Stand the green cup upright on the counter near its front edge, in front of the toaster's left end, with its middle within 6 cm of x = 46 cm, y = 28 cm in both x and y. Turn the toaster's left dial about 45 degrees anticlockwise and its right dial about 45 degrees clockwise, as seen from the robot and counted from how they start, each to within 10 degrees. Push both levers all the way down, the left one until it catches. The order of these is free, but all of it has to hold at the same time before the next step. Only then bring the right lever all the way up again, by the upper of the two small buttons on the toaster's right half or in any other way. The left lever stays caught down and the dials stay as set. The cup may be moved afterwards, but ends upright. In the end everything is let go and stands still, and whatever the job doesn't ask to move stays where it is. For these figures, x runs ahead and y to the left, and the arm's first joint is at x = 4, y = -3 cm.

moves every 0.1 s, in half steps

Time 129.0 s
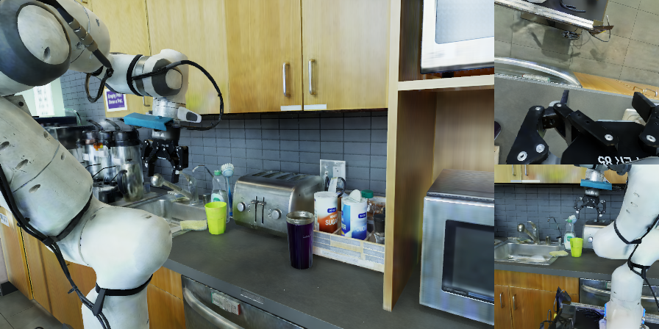C510 R440548471482598496413486547087e420478359

R504508522503502496460
R508516545506504493460
R514526571507506488463
R516534585507508486473
R520538594506508484483
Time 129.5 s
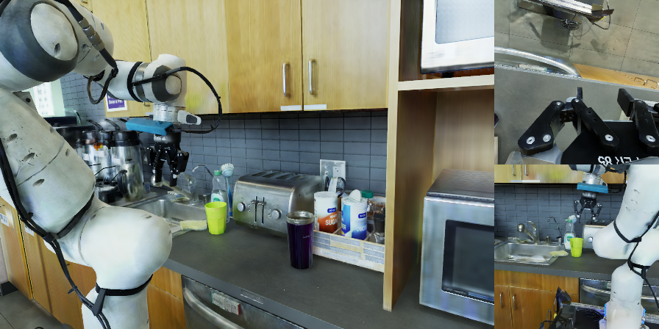C510 R441552479487599501413488548050e421477362

R520526570503506488493
R523522573503506488500
R530520581507508486500
R531522594508510483500
R526518574505508487500
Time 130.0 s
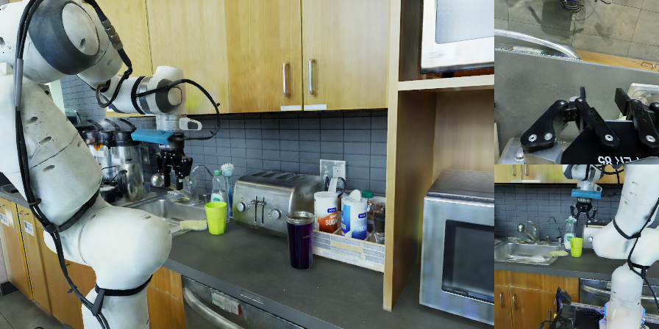C510 R443558493494600506414492551046e423474372

R524520579505508487500
R527520585507508486500
R528524597508510483500
R523518577505508487500
R522520580506508488500
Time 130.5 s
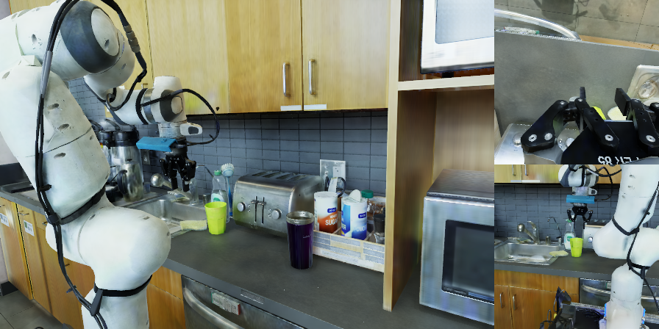C510 R446563506502599511416496554046e427472383

R526522587507508488500
R528524597508508485500
R522520578506506488500
R521522583506508488500
R523522591507508488500
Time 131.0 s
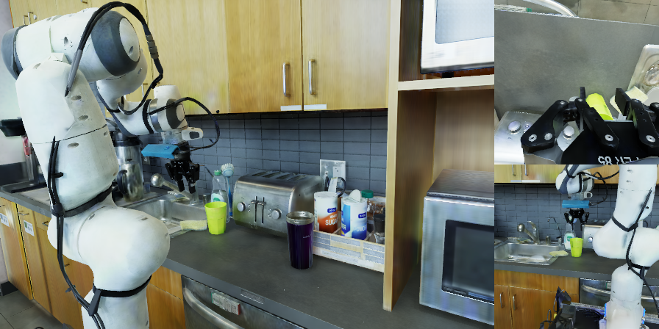C510 R449567518510598515418500557046e431472394

R525524601509508487500
R519520582506506490500
R520522585507508492500
R523522591508508489500
R524524602509508487500
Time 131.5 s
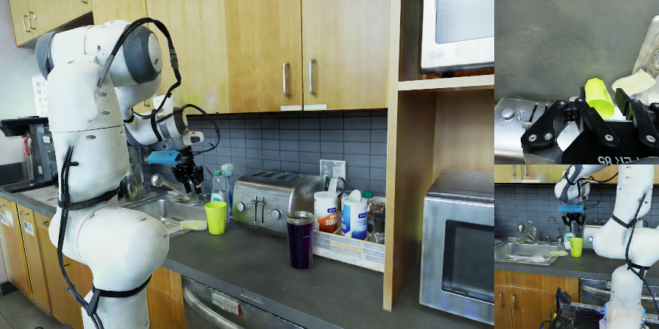C510 R452572532519596519420504560046e438473405

R518520584507506492500
R515524588509508491500
R518524593511508490500
R518526604512508488500
R509522584507506492500
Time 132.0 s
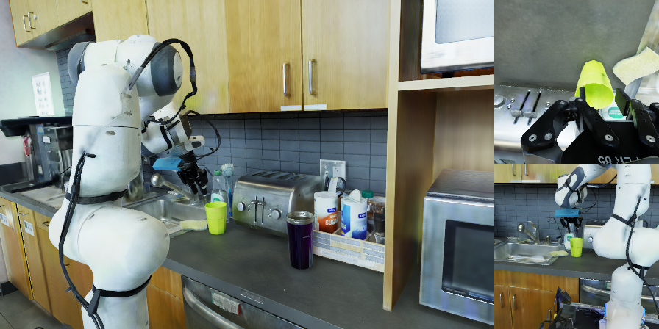C510 R455577545527594523423507564046e444478418

R512522585507506492500
R514520582507506492500
R517518578506506490500
R515516570506506490500
R515514559505506491500
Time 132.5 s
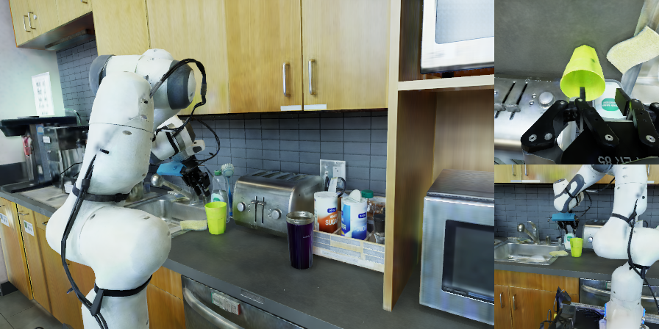C510 R456581557531591526425507566046e448483428

R513508542504506494500
R513504536502506495500
R513500532501504493500
R514498529501504493500
R514500529501504493500
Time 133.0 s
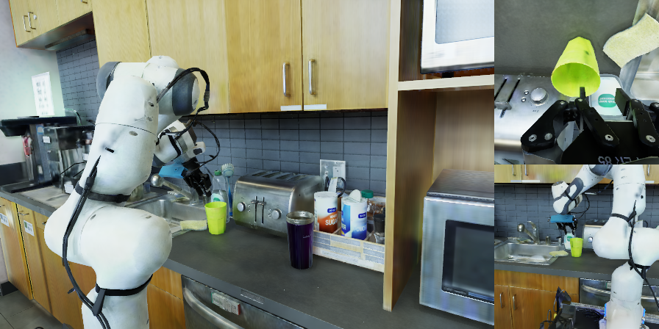C510 R457583563533590528426507567046e449486432

R513502527501504493500
R513502527501504493500
R511502524501504493500
R510500517499504494500
R510498513499504494500
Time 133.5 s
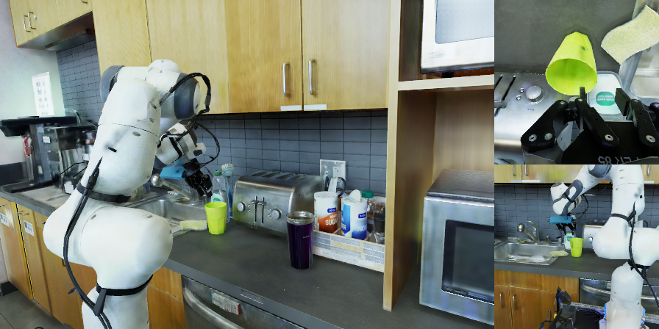C510 R457584565534590528427507567046e450488435

R511494510499504494500
R511494508500504496500
R510494506
R507496506
R504498505
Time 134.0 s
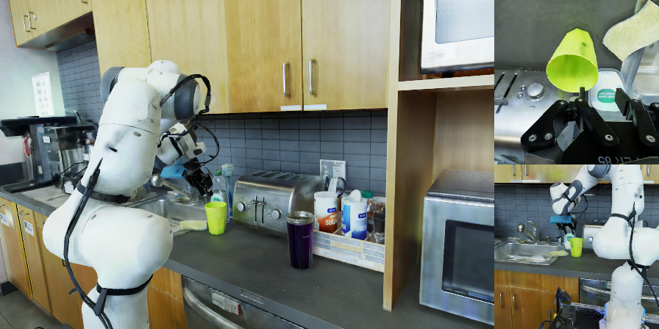C510 R459584566536589528428508569046e449488436

hold
hold
hold
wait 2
R504518498
R505534497
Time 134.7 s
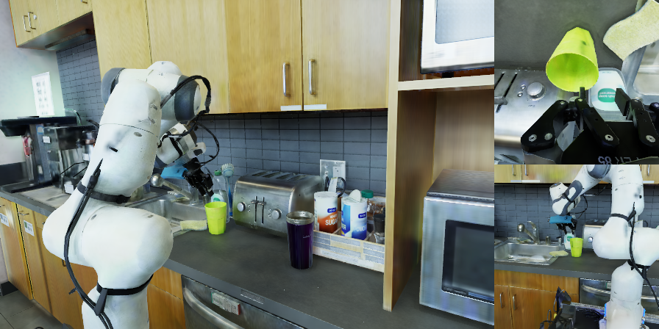C510 R459584567537589527428509569046e450489437

R505550497
R504556498
R502552499
R500542500
R497532499
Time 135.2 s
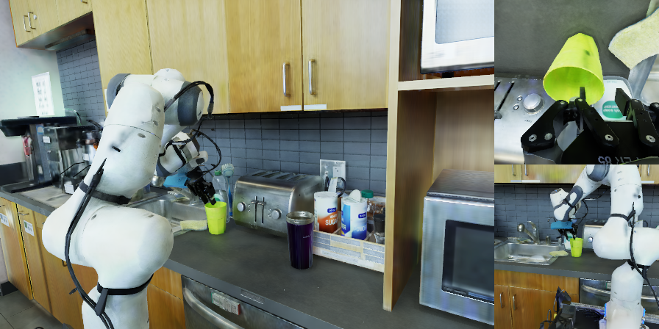C510 R461593566538589525429510570046e451492440

R497524499
R496520497
R496520497
R496522497
R494518496
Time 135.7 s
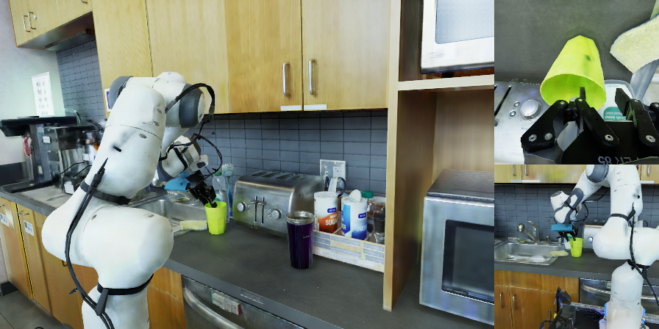C510 R462597567538589526429510570046e451493441

R494514496504496503460
R494510496504496503460
R494506496504496503460
R494506496504496503468
R494504496504496503477
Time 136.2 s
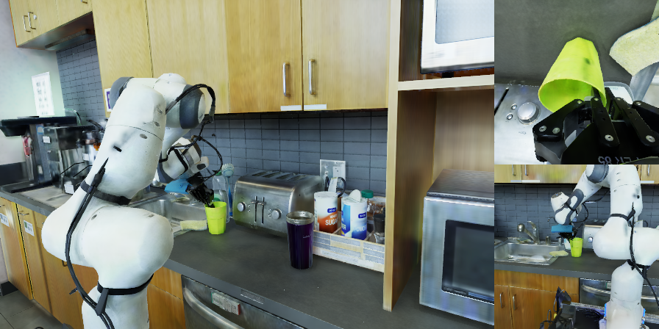C510 R461598567538589526428510569011e451493441

R496504495503498501488
R497502495501498502492
R498502492500500500492
R498502492500500500492
R499502494
